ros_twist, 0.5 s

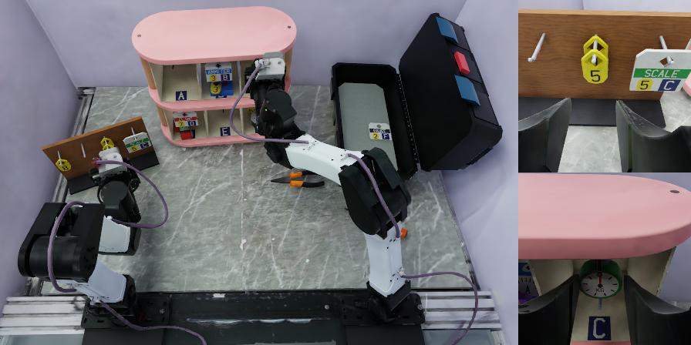R 529 -19 301, 97 7 22, 6 -100 2, 40. L 352 367 123, 91 40 -3, 40 -92 0, 41. Camera -185 13 961, 52 -3 -85, -2 -100 2

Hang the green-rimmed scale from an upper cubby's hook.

right_twist: {linear: {x: 0.000, y: 0.000, z: 0.000}, angular: {x: 0.00, y: 0.00, z: 0.00}}
right_gripper: {position: 0.000}
left_twist: {linear: {x: 0.000, y: 0.000, z: 0.000}, angular: {x: 0.00, y: 0.00, z: 0.00}}
left_gripper: {position: 0.042}
